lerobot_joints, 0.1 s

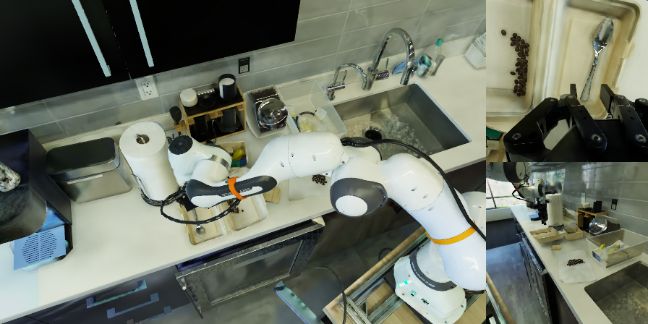R joints 29 59 12 -61 -13 118 47, 625 449 105, -1 -2 -100, 10 100 -2, 38. Camera 74 634 1188, 46 -32 -83, -58 -82 0
{"j1.pos": 28.6, "j2.pos": 58.6, "j3.pos": 11.9, "j4.pos": -61.4, "j5.pos": -13.1, "j6.pos": 118.2, "j7.pos": 46.5, "grip.pos": 43}

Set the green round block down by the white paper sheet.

{"j1.pos": 25.5, "j2.pos": 56.7, "j3.pos": 12.0, "j4.pos": -61.9, "j5.pos": -15.0, "j6.pos": 114.0, "j7.pos": 33.3, "grip.pos": 43}
